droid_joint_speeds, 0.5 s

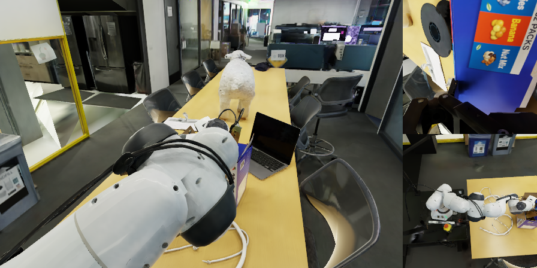R joints -36 65 44 -78 -30 175 -94, 889 -19 178, 72 27 -64, -67 5 -74, 88. Camera -7 -272 706, 85 27 -44, 30 -95 -1

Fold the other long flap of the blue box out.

[0.03, 0.04, -0.01, 0.07, 0.00, -0.01, 0.01, 0.00]
